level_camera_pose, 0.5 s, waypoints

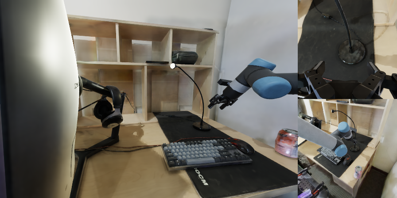R 416 152 587, -23 80 56, 97 12 22, 85. Camera 339, 0 16 99, 100 0 0
R604538397477580556597512522085

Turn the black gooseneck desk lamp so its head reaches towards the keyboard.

R606551406473571565592500538085
